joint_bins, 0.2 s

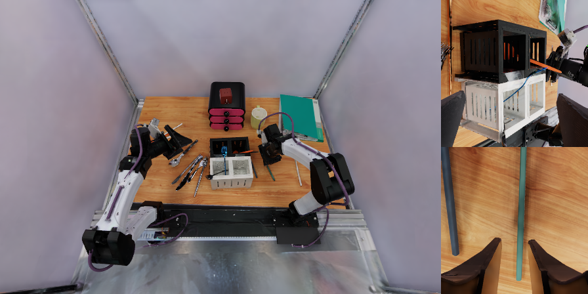R joints 19 87 51 -36 -2 0, 266 -211 45, 28 12 -95, 33 -94 -3, 24. L joints -4 50 44 -24 33 -46, 259 175 234, 69 -59 -43, 0 -58 81, 84. Camera -183 6 943, 52 2 -86, 0 -100 -2

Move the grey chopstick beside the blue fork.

128 128 128 129 128 128 74 128 128 128 128 128 128 255
